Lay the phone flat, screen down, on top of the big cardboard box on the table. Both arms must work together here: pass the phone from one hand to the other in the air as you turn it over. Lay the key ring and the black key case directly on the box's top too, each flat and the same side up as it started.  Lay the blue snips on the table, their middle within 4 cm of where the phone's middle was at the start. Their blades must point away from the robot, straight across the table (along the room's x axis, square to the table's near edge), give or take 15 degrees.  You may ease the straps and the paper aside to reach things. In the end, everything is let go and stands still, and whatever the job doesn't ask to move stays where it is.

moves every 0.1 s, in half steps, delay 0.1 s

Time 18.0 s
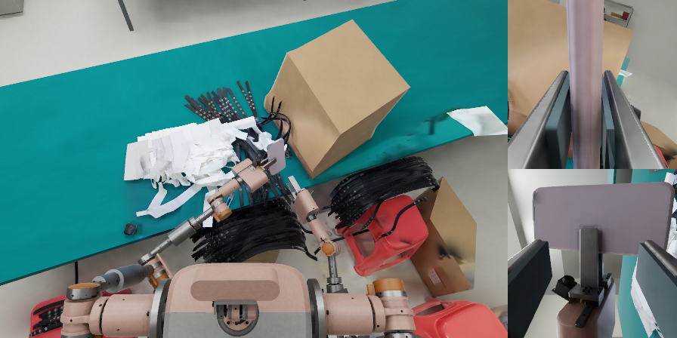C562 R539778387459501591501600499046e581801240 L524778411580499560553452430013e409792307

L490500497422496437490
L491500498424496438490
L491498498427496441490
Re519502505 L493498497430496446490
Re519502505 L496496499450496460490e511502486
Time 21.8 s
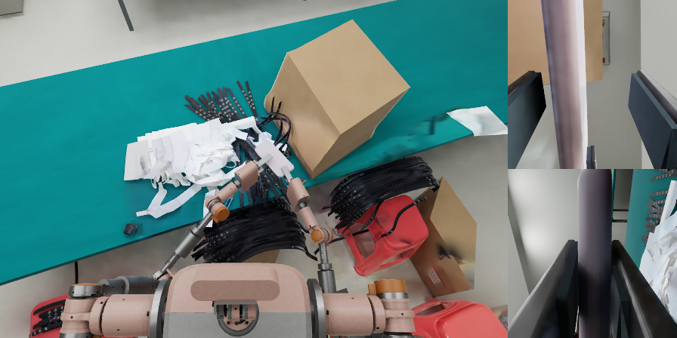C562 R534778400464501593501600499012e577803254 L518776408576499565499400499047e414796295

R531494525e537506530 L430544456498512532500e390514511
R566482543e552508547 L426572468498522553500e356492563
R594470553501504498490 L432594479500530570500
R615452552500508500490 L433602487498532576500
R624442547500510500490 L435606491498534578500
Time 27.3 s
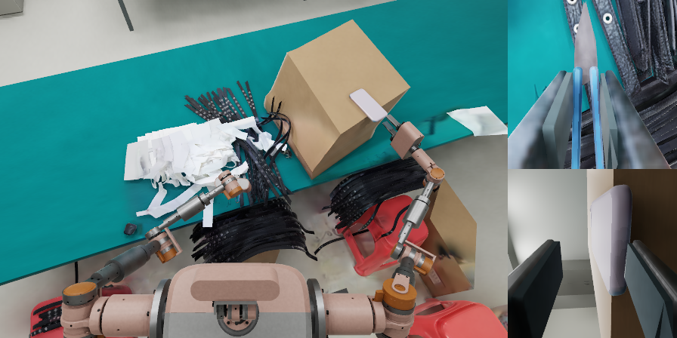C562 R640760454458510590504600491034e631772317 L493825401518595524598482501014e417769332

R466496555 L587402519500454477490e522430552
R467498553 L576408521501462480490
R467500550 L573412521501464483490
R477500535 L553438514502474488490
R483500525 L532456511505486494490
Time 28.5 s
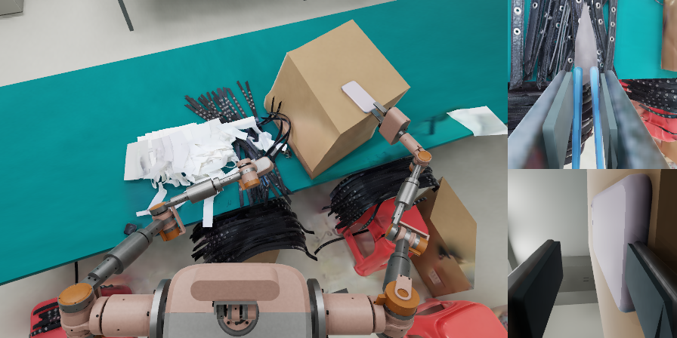C562 R632759466457510590505599491034e627767324 L512803405525592532587465534014e423751343

R455498435505494475500
R438502408505494468500
R426502391507492462500
R421500384507490459500
R414504387507490457506
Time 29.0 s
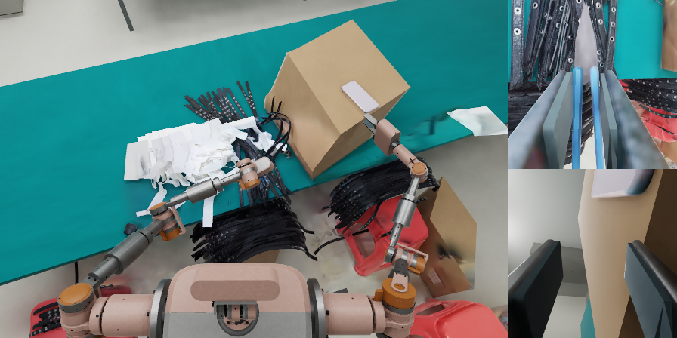C562 R616758444456518588532595497034e628780308 L512803405525592532587465534014e423751343

R412510392508490455506e506542417
R401524409509490454500e491538431
R393536423509490451500
R382546433509488448500
R381548440509488448500
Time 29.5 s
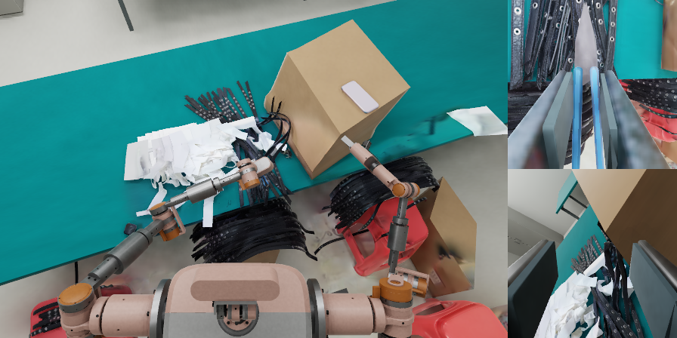C562 R591765422459531586569572508039e628789291 L512803405525592532587465534014e423751343

R377550442509488448500
R375548442510486449500e455526482
R375550442509486448500e446528487
R376548440509488448500
R377546442510488449500
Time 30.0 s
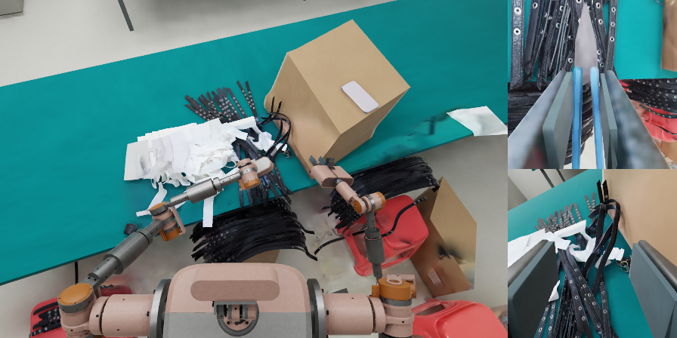C562 R560778408468541585593530520039e618795286 L512803405525592532587465534014e423751343

R373546441510488449500
R373548441510488449500
R373546441509486448500
R377544442508486452500
R388540448508488455500
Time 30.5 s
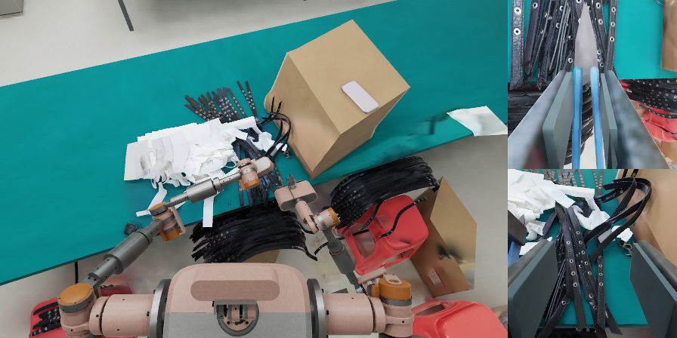C562 R530791393480547586594483531039e601800286 L512803405525592532587465534014e423751343

R416530460505492468500
R443520475504494480500e455504492
R473510489503498490500
R491504495
hold
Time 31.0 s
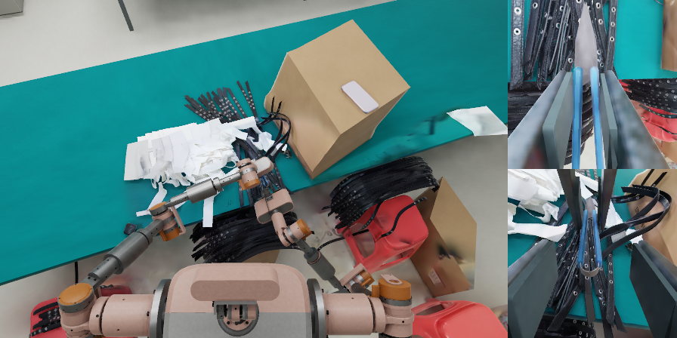C562 R517795387484546587588466534039e589801286 L512803405525592532587465534014e423751343

hold
hold
R498508512496500499500
R495516525494500498500
R491526539494500498500
R490530551494500498500
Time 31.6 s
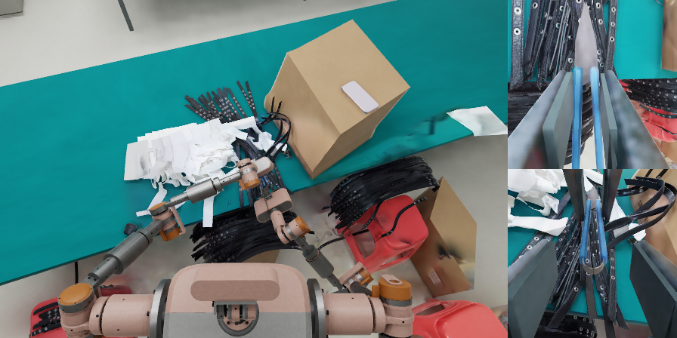C562 R516799391486550585587466535039e588801288 L512803405525592532587465534014e423751343

R493524541
R495514525
R497506510500500500460
R500500503500500500460e506498508
R502498501500500500480e506498508
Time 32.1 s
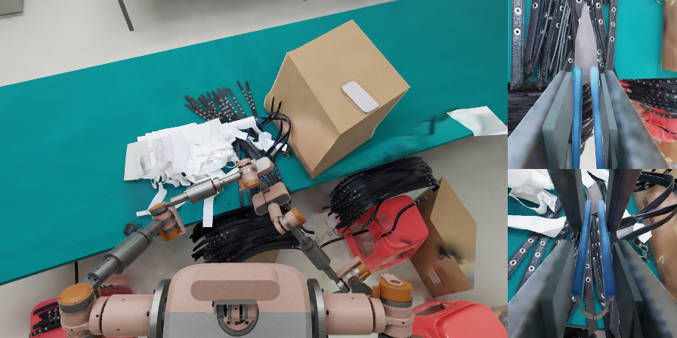C562 R515803397486552584587465535019e587799292 L512803405524592532587465534014e423751343

R499498502500500500482
R498500499500500500482
R500500500499500502482
hold
hold
hold
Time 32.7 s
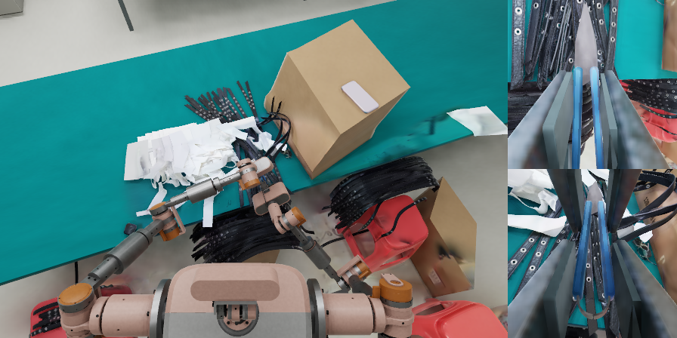C562 R515803397486552584587466536019e588799293 L512803405524592532587465534019e423751343

hold
L500500500500500500523
L500500500500500500523
L500500500500500500512
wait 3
L495486496
L492472491
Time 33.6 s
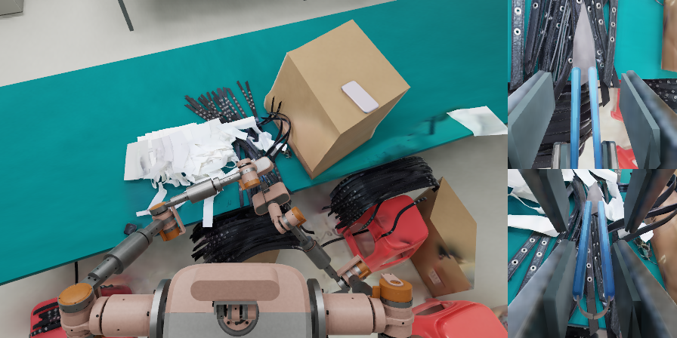C562 R515803397486552584587466536019e588799293 L512802405524592532587465534036e421752343

L471464482499502502540
L450462472500504503540e464522499
R509508505 L420484468499508504523e438546491
R518516510500500503490 L395510464498512506500
R539534522499502507490 L377530464497514507500
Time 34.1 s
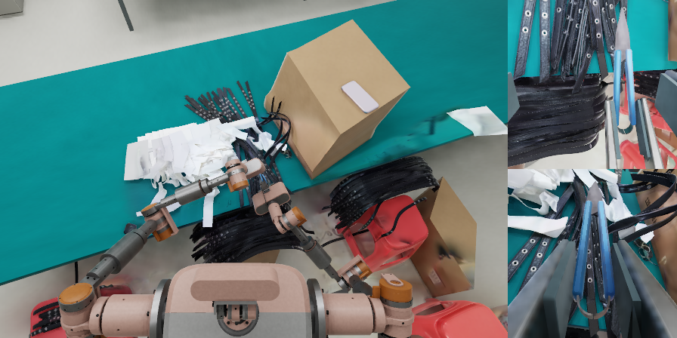C562 R516803399485551584587467536019e591799292 L497797398523593530591469528078e410758342

R556550530498502512490 L371536465498516509500
R569562536496502512490 L370540464498514509500e404566456
R573564536496504512490 L370540464498514509500e413570442
R575564538497504513490 L371540462498512506500
R575566538497504513490 L368540462497514507500
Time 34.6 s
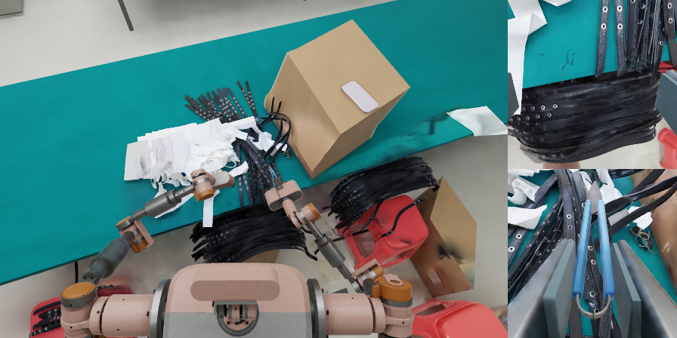C562 R531817408480551584591478535019e604798290 L464806388520595525596476514078e385770333

R575566538496504512490 L368540462498514509500e401534441
R575564538496502512490 L371538465498514509500e409532434
R575564538497502513490 L369540461497514507500
R576564536497504513490 L368540462497514507500
R575564538497504513490 L367540464498514509500
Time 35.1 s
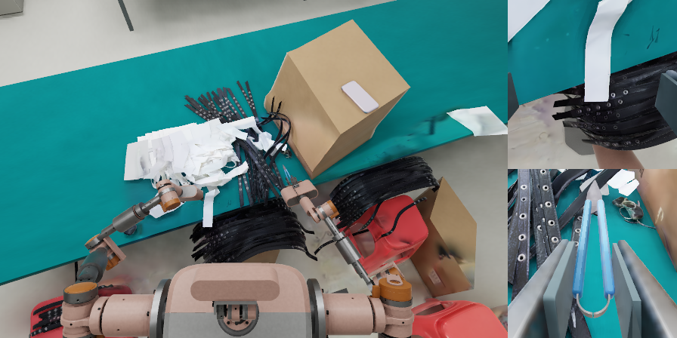C562 R549834417475551583594492533019e617795289 L431816378516597520599484499078e358775318

R571564537496502512490 L370538464498514509500
R557564528495502509490 L368538462498512509500e405482423
R544564523497502507490 L368538462498512509500e412476421
R526556513 L371538462497514510500
R512548504 L368538462497514510500
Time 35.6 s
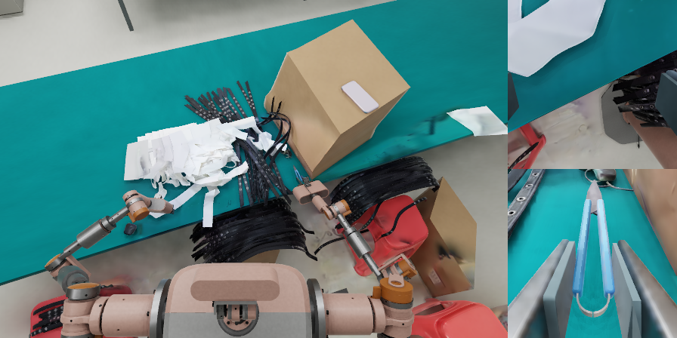C562 R562850423472551582595500532019e624791293 L398826369511598517598492484078e333768300

R504532501 L367538461498514509500
R500518500 L365538460498514509500
R500508500 L373536463498512509500
L383532467498510509500e453444444
L415524475497508507500e470462460
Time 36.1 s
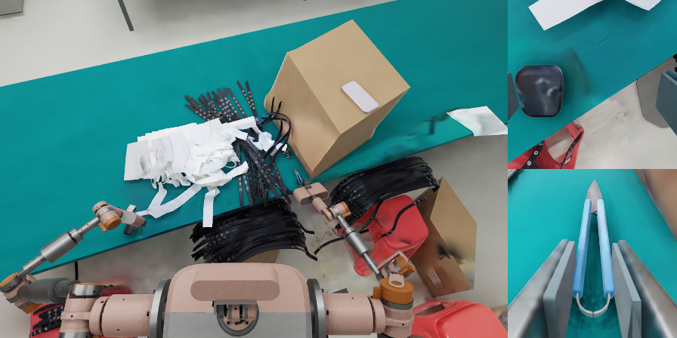C562 R563854424473551581595500532019e623791294 L367835360507599514596498470078e316754284

L443516482499504504500
L472508493
L490502497
hold
hold
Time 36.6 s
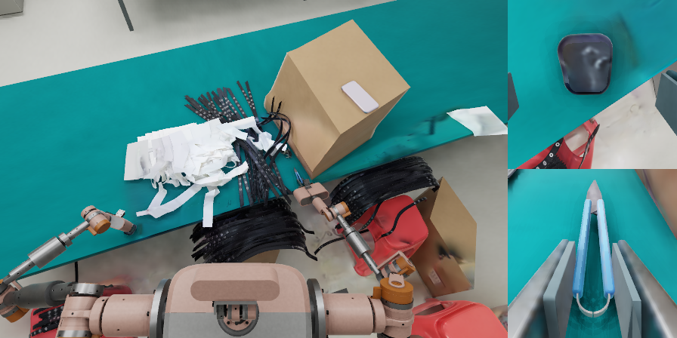C562 R563854424472551581595500532019e623791294 L359838358505599514595500469078e312749279

hold
hold
R500498500500500500518 L500514503500498500492
R500500500500500500518 L501528506500498500492
R499488502500502500509 L501552506500496500500
R496476502 L502572507498494499500
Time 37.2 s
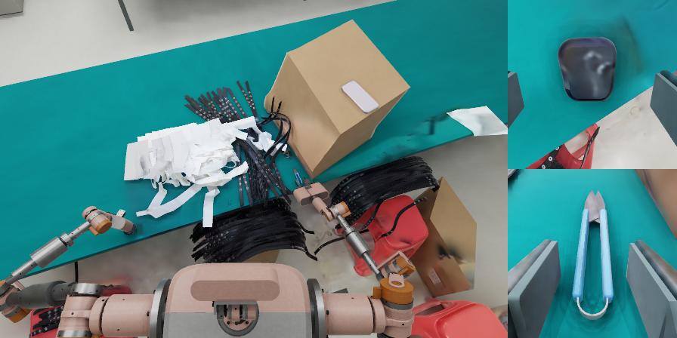C562 R563854424473551582595500532036e620792294 L359843359504599515596500471072e314753279

R476462511497514500540 L503568503
R458452520493526499540 L501562498
R440458539492536501522 L501540498
R426468556492542501500 L501522498
R439486574493530499500 L501510498499500502460
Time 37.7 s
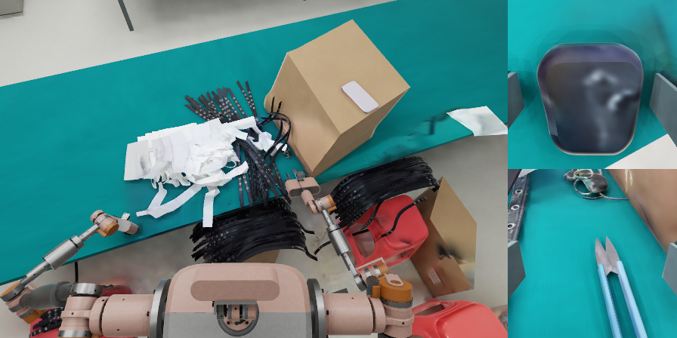C562 R553845431495556582600500507077e599796297 L359855360505599514596499472071e318760279

R451496589496512499500 L500502500500500500460
R476506584 L501500498500500500460
R486512568 L501500498500500500460
R494512542 L500502500500500500460
R500508523 L500502500500500500460
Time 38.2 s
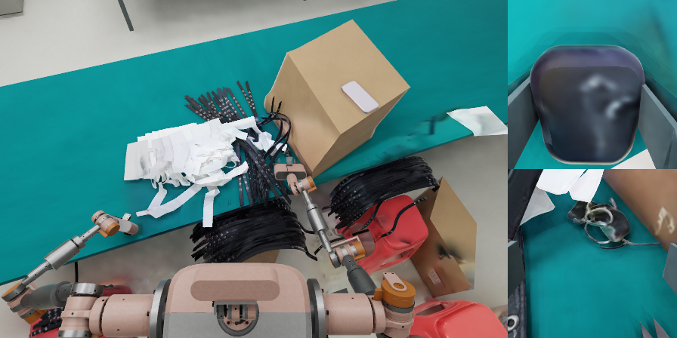C562 R547846450500558581600500500077e580789313 L360856360505599514596499472048e318761279

R500506510
hold
hold
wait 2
R501504508
R502508517
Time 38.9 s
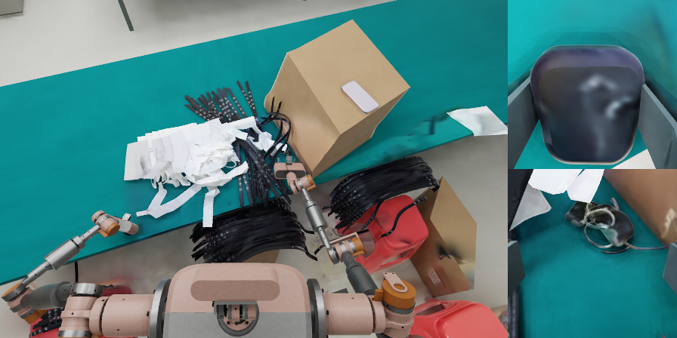C562 R547848451500558581600500500077e577784318 L360856360505599514596499472048e318761279

R501518534500502500500
R499524546
R500528541
R497520539
R498514524
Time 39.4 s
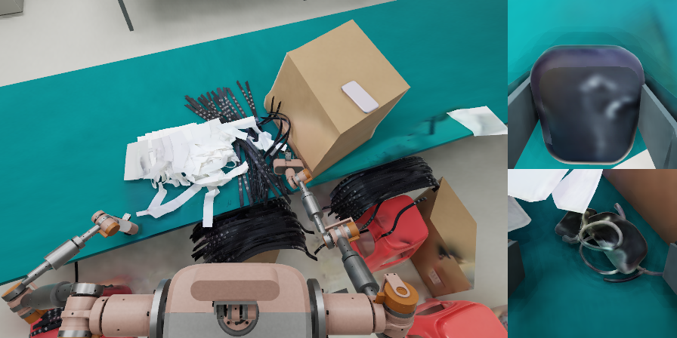C562 R547854460500558581600502498077e572774328 L360856360505599514596499472048e318761279

R500504516
R499500507500500497460
R500500500500500500460
R500500500500500500476
R499498502500500503491
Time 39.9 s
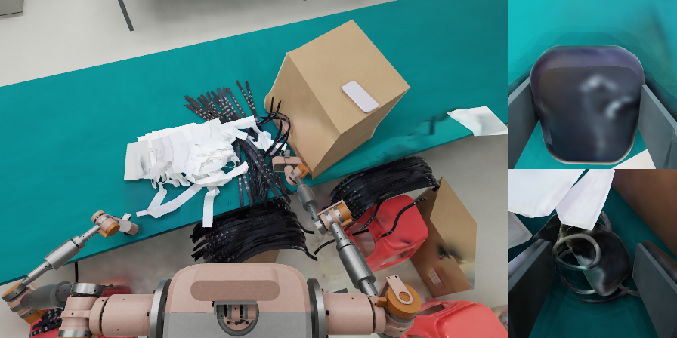C562 R546854462500558582600501500043e565763336 L360856360505599514596499472048e318761279

R500498500500500500491
R500500500500500500492
Re515520491
Re515520491
Re513520490
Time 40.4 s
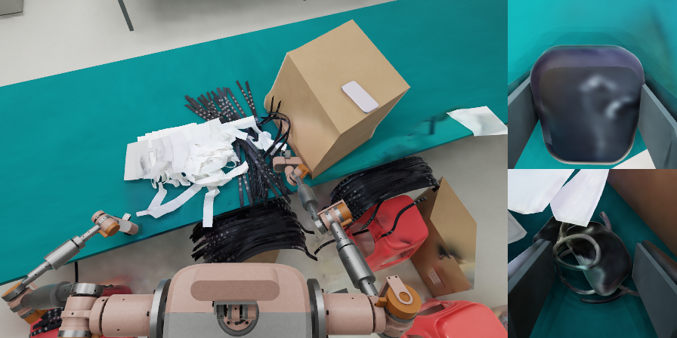C562 R546854462500558582600501500042e565763336 L360856360505599514596499472048e318761279

hold
hold
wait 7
Re503506497
R498500499e509516492
R498502496502502501490e517530483
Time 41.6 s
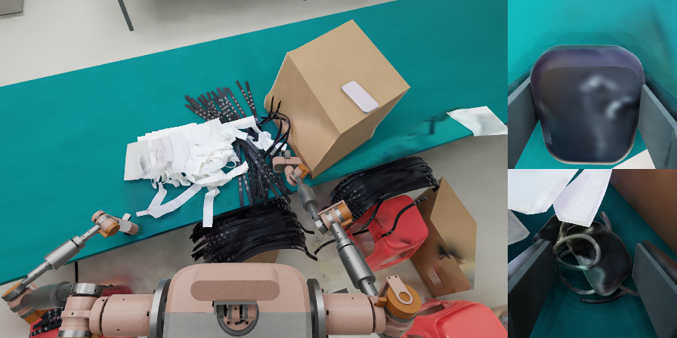C562 R546854462499558582600501500042e566765335 L360856360505599514596499472048e318761279

R501502493e524542473
R501500486e533552465
R501496480e538556459
R504496473e541556456
R504492467e541554453
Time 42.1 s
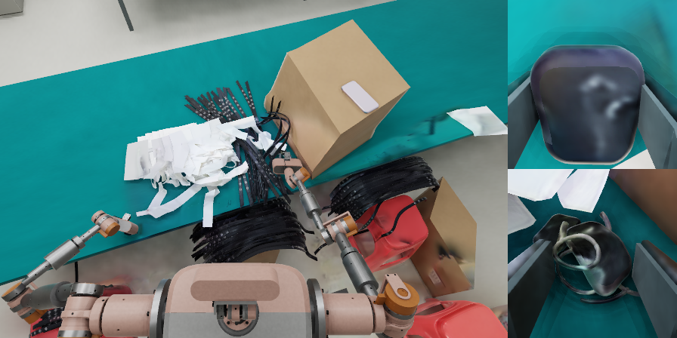C562 R545853459500557582600502499042e573776327 L360856360505599514596499472048e318761279

R505490465e537548455
R505490465e533540457
R506490471e525530466
R505492481498498499490e516520477
R506494492e509508489
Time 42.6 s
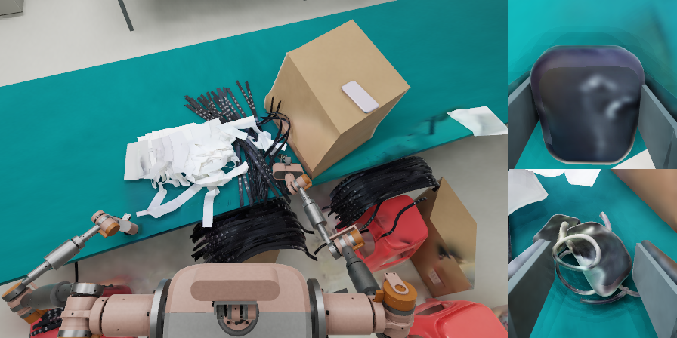C562 R545852451499558582600501500042e580784319 L360856360505599514596499472048e318761279

R507496498
R507496501
R504496501
R504496501
R507496501
R504498501
hold
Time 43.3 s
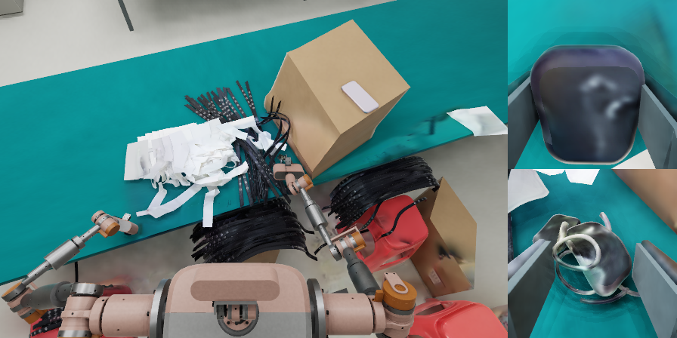C562 R546851451499558582600502500042e581786317 L360856360505599514596499472048e318760279

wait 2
R501486493 L502484501
R501474486 L505470504
R503446477 L524448512501502498490
R507422469 L542432518503506500490
R507400475 L574432526505512497490
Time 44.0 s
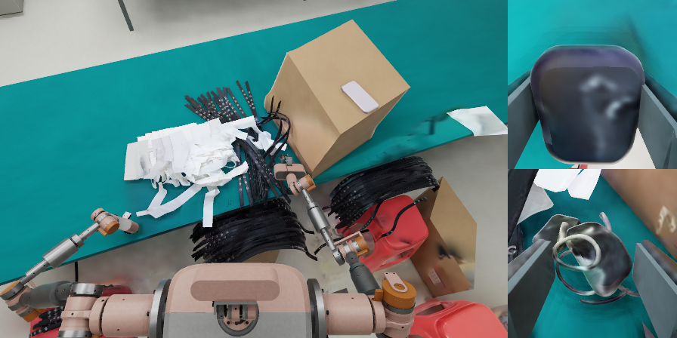C562 R547841446500558582600501500042e585788314 L364847361505599514596499471048e319760282

R506380487 L601438531508516494490
R507366498 L624444534509520492490
R508362506 L629450535509520492490
R505358509 L632450535509520492490e566550559
R505354509 L633448536509522492490e572548564
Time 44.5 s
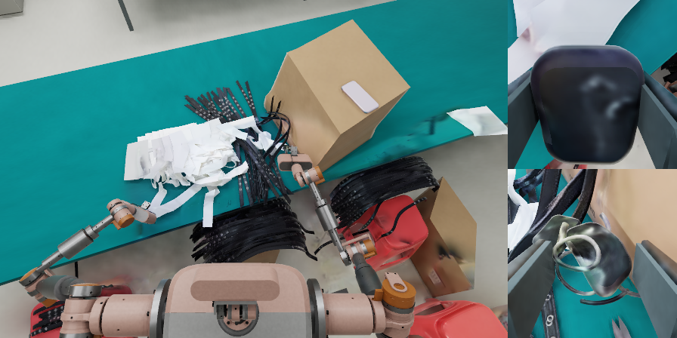C562 R549809444500559581600501500042e590786316 L393833369513597519590497456048e329766294

R507354511 L635448537509522492490
R507354511 L635448537509520492490
R516364515 L633448536508520491490
R524368522503498500490 L633448536508522494490
R547386538503494500490 L630448533508522494490
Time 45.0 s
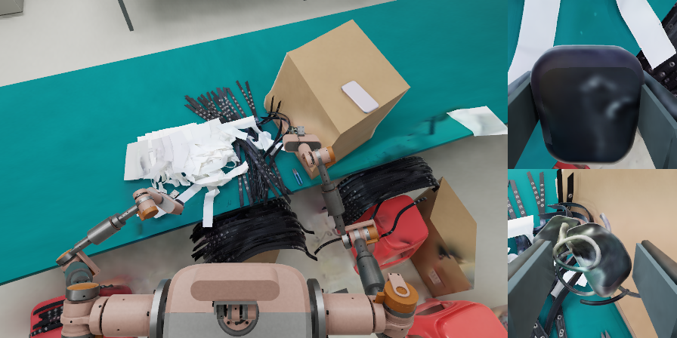C562 R552775448499558581600500501042e593775329 L427820378524594523579495439048e348774311

R569402551502492501490 L630448533509520492490
R587418561500492500490 L630448533509520492490e598508557
R597426568500490500490 L634448534509522492490e608504554
R603454570502492501490e531450528 L633450533508520491490
R608478570e524458522 L632448535508520491490
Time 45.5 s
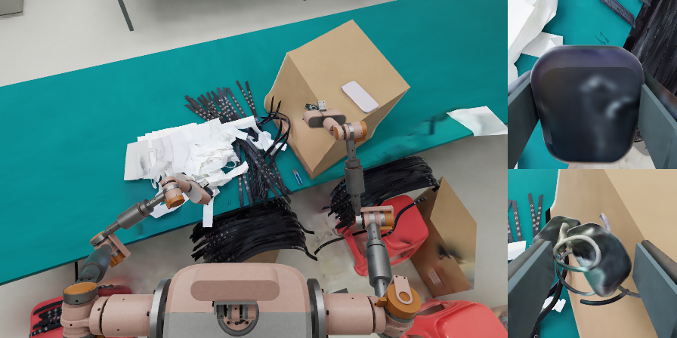C562 R574753464492557582599498511042e601762339 L459807387534591525566496425048e372774327

R597508561 L630448533508520494490
R585534554 L630450533508520494490e611478538
R556544535 L630450533508520494490e608474531
R533544519 L633446533508518491490
R514530509 L626448533509518492490
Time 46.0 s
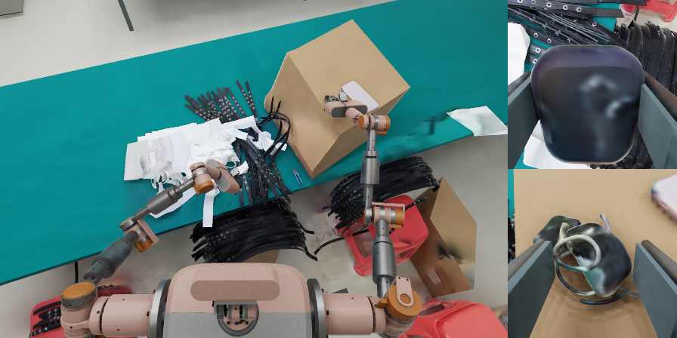C562 R592762475492557582600500510042e606757341 L496793396545586524549498413048e398766338

R504520501e484508497 L615454529508518494490
R500510500e480508499 L584466520504514495490
R497504500 L557476513503508497490
L528488507e510476513
L506498502e495486509
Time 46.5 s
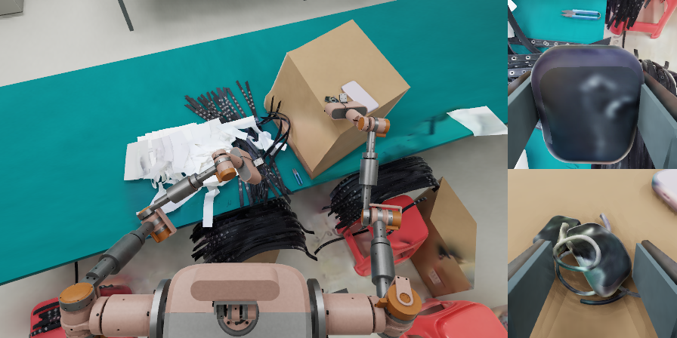C562 R592763475492557582600500510042e604758341 L512787400550584522541500409048e411758343

hold
hold
hold
hold
R500500500500498500518
R501500498498498499518
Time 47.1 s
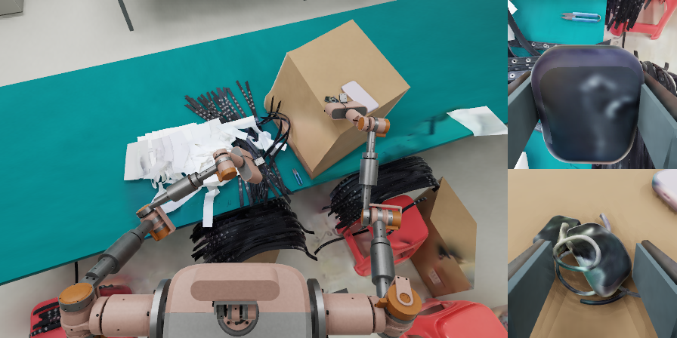C562 R592764475492557582599499511052e604758341 L512787400550584522541500409048e410756343

R500500500500500500507
hold
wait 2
R502490488
R503482477
R496468448501498498518
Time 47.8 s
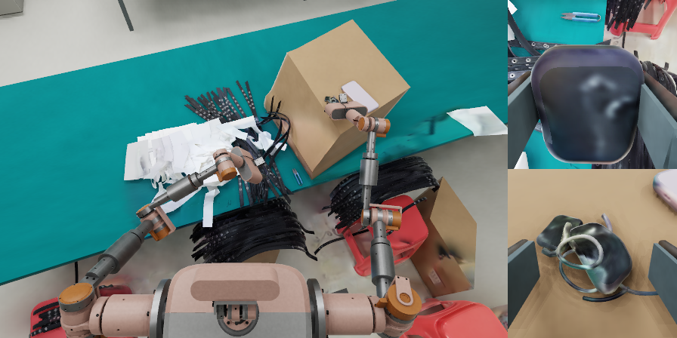C562 R592761472491557582599499511066e605762338 L512787400550584522541500409048e410756343

R491462426504496498518
R476468403509494495505
R462480384513492493500e505580434
R449496379516488493500e502584422
R439508378516488493500
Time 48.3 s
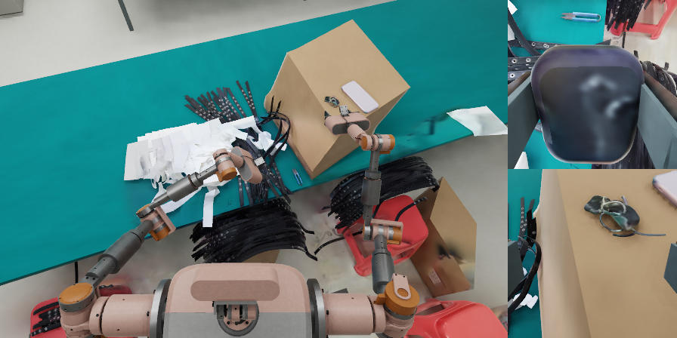C562 R583755445488549587598493517078e608776323 L512787400550584522541500409048e410756343

R428526385518486491500
R421536392520486488500
R417542396520486488500
R414548397522484489500
R414552397520484491500
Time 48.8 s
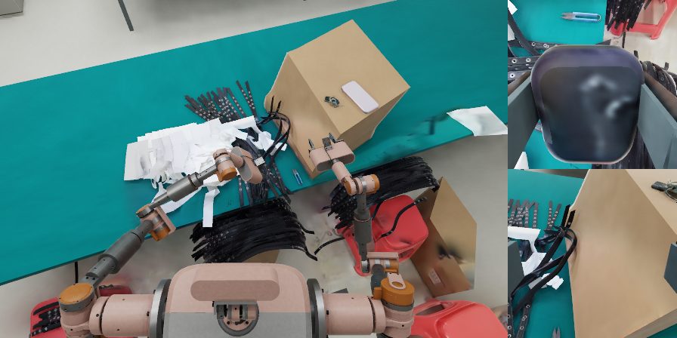C562 R565762421481535592595481526078e608792300 L512787400550584522541500409048e410756343

R412554395519484490500
R411550400519484490500
R409550400519484490500
R400550411519486490500
R390548423518486491500
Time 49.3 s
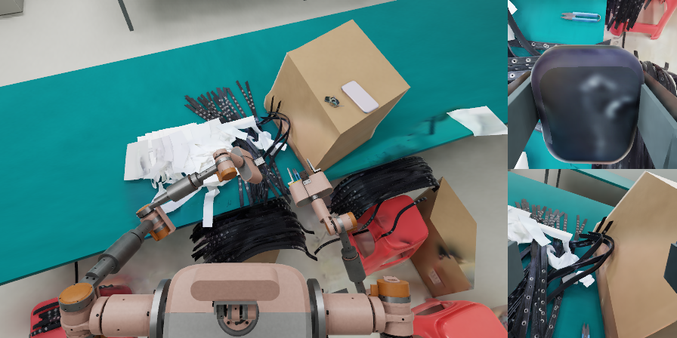C562 R542775397472520594588466533078e606801272 L512787400550584522541500409048e410756343

R387544439515488491500e455510435
R387542449512488492500
R415530465509490495500
R444518477507494498500
R475510490
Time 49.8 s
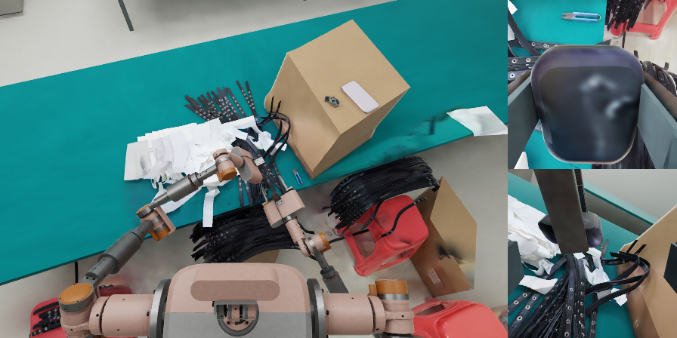C562 R519782385465511593583457537078e597804258 L512787400550584522541500409048e410756343

R493504497
hold
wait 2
R492504509
R486506520
R477510541
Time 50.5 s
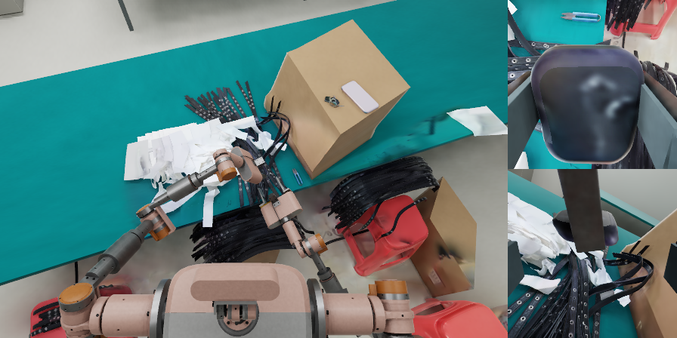C562 R517784387465512593583457537078e594804259 L512787400550584522541500409048e410756343

R470510556
R470508558
R476506555
R483502540
R491500524
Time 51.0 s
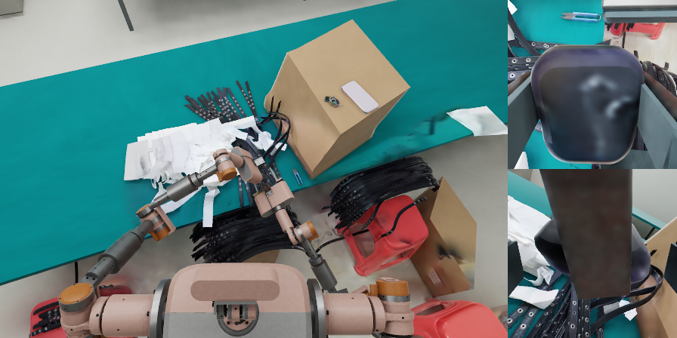C562 R511787400465511593583457537078e588804269 L512787400550584522541500409048e410756343

R495500509500500500460
R497500503500500500460
R499500502500500500460
R500500500500500500460
R500500500500500500460
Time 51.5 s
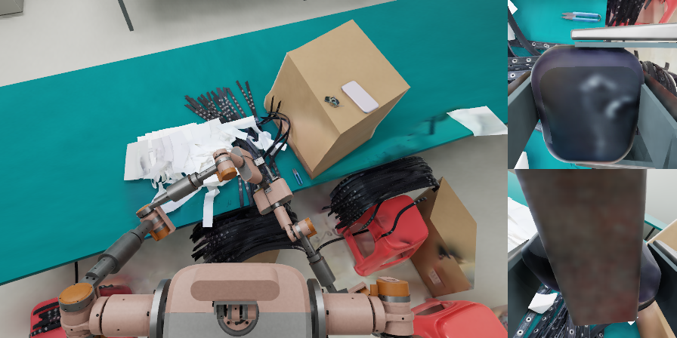C562 R510787401465511593583457537054e587804271 L512787400550584522541500409048e410756343

R500500500500500500460
hold
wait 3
L500500500500500500516
L500500500500500500516
L500500500500500500510
